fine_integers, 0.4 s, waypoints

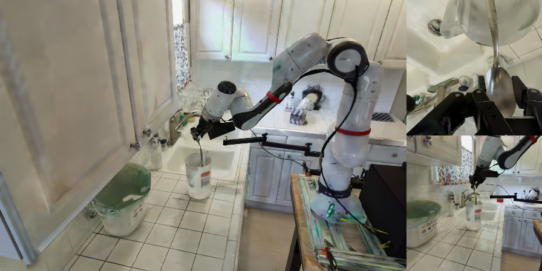R 605 -109 332, 42 -38 -82, 64 76 -2, 37. Camera 375 924 856, 17 -88 -44, -98 -19 0
60482,-10861,33190,8728,24152,-2989,3689

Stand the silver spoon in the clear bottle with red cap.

61762,-11176,24115,8811,24083,-2756,5
